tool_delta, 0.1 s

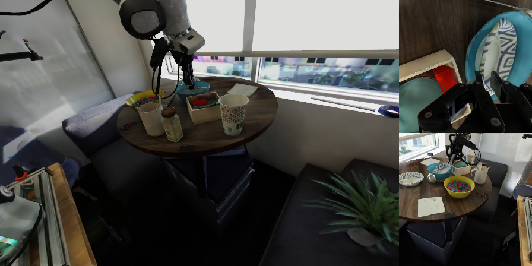R -57 199 610, 5 93 37, 5 -37 93, 22. Camera 301, -7 60 79, 99 11 0

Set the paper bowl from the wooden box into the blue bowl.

R509507490515503501499
